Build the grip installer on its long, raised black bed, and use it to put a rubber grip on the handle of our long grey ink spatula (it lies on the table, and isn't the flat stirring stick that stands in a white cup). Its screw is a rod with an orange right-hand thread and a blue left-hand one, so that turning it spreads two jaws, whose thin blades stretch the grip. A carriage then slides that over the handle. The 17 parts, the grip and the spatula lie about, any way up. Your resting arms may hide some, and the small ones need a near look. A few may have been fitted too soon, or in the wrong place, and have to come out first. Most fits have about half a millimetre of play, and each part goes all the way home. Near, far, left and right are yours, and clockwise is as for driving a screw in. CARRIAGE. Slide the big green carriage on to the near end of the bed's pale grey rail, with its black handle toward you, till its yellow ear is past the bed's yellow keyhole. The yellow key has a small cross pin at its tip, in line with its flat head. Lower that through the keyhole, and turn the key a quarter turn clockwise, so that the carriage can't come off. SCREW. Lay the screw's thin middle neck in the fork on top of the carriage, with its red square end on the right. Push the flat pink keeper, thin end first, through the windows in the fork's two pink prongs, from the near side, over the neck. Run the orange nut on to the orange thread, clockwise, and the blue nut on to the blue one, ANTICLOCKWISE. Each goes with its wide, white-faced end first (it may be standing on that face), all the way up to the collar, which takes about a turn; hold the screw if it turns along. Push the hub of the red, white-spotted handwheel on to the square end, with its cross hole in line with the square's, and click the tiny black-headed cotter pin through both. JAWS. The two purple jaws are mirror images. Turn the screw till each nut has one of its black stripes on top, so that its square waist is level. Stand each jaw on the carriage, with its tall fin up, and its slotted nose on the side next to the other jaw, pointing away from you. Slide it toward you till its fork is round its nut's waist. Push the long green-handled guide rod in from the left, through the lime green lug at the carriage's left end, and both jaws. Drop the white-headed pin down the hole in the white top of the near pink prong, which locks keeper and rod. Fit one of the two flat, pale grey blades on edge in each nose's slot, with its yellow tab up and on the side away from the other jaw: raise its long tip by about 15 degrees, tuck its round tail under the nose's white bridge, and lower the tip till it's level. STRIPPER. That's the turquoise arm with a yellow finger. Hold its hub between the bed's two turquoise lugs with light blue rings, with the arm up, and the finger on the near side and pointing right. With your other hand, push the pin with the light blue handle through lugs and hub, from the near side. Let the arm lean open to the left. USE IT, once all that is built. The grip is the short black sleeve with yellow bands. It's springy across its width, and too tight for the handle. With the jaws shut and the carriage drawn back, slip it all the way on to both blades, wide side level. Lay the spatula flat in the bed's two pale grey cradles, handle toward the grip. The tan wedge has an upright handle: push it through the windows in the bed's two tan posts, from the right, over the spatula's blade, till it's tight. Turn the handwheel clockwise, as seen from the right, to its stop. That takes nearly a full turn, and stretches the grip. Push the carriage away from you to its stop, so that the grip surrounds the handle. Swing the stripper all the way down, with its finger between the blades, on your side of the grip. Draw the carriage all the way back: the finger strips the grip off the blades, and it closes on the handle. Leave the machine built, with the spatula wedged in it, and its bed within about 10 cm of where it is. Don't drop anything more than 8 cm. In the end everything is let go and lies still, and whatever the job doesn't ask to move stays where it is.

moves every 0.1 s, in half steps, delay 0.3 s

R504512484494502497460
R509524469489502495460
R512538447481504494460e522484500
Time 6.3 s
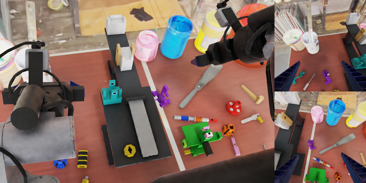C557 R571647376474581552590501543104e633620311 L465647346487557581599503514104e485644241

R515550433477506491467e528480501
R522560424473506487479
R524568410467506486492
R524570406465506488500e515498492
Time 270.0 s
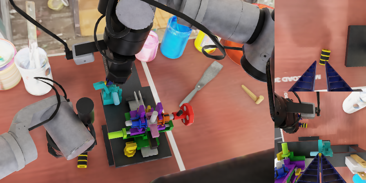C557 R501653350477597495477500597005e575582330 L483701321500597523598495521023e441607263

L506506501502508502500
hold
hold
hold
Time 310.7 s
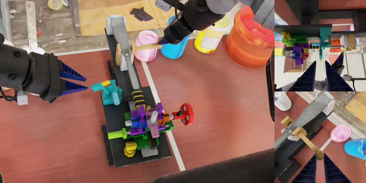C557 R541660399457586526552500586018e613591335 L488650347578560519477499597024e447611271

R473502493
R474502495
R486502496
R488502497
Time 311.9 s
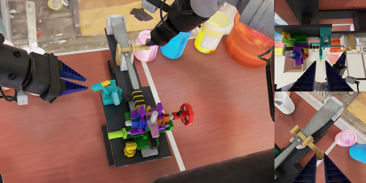C557 R531661397457586526552500585018e606591335 L488650347578560519477499597024e447611271

R490502497
R492502497
R492502497
R490502497
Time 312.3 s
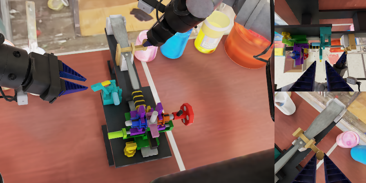C557 R529661396457586526552500585018e604591335 L488650347578560519477499597024e447611271

R490502497
R490502497
R492502497
R490502497
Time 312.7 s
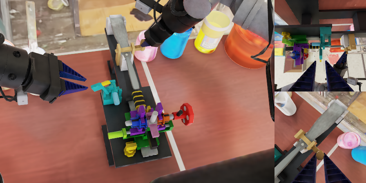C557 R527661396457586526552500585018e603591335 L488650347578560519477499597024e447611271

R488502497
R486502496
R486502496
R485500494
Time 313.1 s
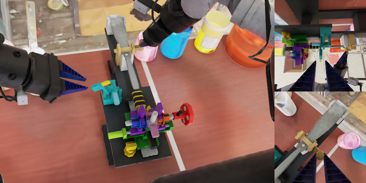C557 R526661396457587526552500585018e602591335 L488650347578560519477499597024e447611271

R487500494
R488500497
R488500497
R488500497
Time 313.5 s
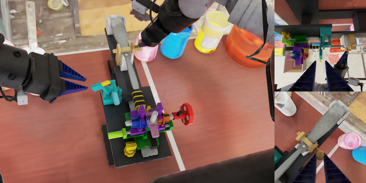C557 R525661395458587526553500585018e600591335 L488650347578560519477499597024e447611271

R488500497
R488500497
R488500497
R488500497
R488500497
R488500497
R488500497
R488500497
R488500497
R486502496
R484502496
R484502496
R486500496
R486500496
R486500496
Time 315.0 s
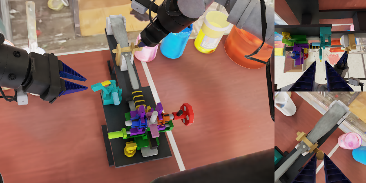C557 R525661395458587526553500585018e600591335 L488650347578560519477499597024e447611271

R486500496
R486500496
R486500496
R488500497
R488500497
R488500497
R488500497
R488500497
R488500497
R488500497
R488500497
R488500497
R488500497
R494500499500500502514
R498500500500500500510
R498500500500500500507
hold
R504494496
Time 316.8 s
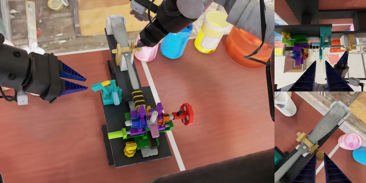C557 R524661395458587526553500585023e599591335 L488650347578560519477499597024e447611271

R507486495
R515472492
R519460488
R528468467489500513500
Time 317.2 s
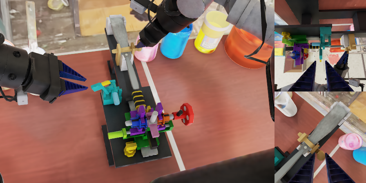C557 R524660395458587526553500585027e601591335 L488650347578560519477499597024e447611271

R536482446475500525500
R554500429462504534500
R556508416455504543500
R558512414453504547500
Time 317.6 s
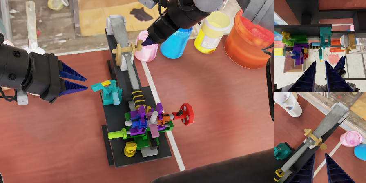C557 R529654389452585520552509585027e610590335 L488650347578560519477499597024e447611271

R560514414451506545500
R562512414451506545500
R562512414451506545500
R563514416449508545500
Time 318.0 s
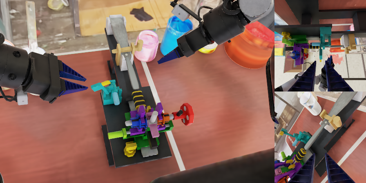C557 R539654372427568495544552574027e629599327 L488650347578560519477499597024e447611271

R561514416449506545500e515572433
R557516424453506539500e502566442
R552510431458506538500
R542510444466504531500
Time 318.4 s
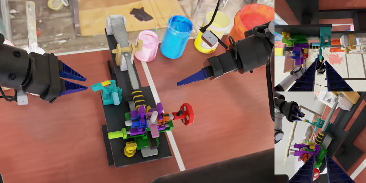C557 R551655353409535478521586547027e639611315 L488650347578560519477499597024e447611271

R533512455471504523500
R523506470480504516500
R516506480487502511500
R507502491495502506500
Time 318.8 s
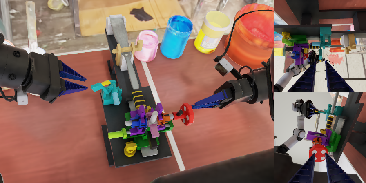C557 R561657339403503475498598521027e638622306 L488650347578560519477499597024e447611271

hold
hold
hold
hold
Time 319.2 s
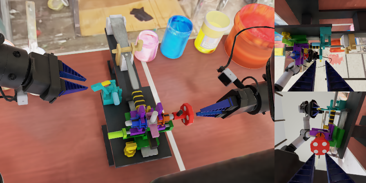C557 R564657335403495476491599513027e636624304 L488650347578560519477499597024e447611271

R494500499500500500540
R488500497500500500540
R485498494500500500538
R483498494500500500518
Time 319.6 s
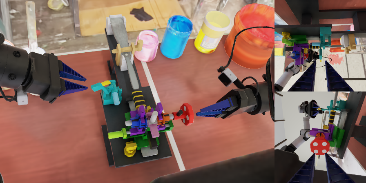C557 R563657335403495476491599513033e637624303 L488650347578560519477499597024e447611271

R475498493500500500507
R467498490
R471500489
R477500489
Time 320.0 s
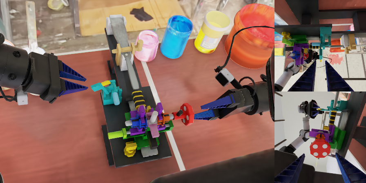C557 R560657335403495477492599514076e637625302 L488650347578560519477499597024e447611271

R483502492
R487502494
R494502495
R498502496
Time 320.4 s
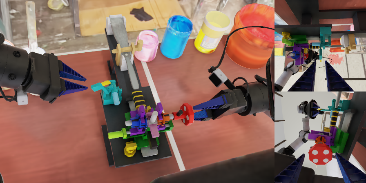C557 R555657334403495477491599514077e637626301 L488650347578560519477499597024e447611271

R498502498
hold
R500502498498500498460
R500500498500500500460
